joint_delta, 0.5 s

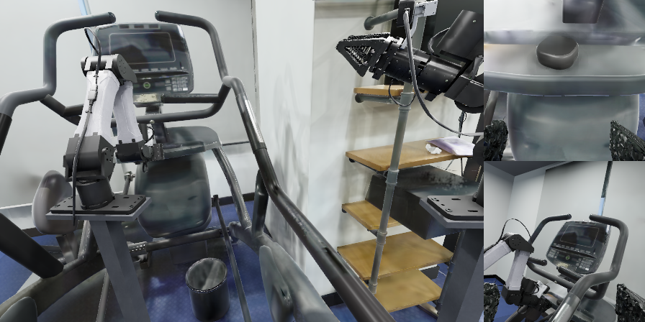R joints 49 43 8 61 -18 -2, 145 -159 391, 35 84 42, 88 -45 17, 80. L joints 12 134 38 78 -9 -1, 450 518 61, 89 34 -32, 35 -94 -1, 71. Camera -415 -5 345, 93 15 -35, 13 -99 -7

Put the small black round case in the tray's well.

R501500501492501499501 L494472476518478491501
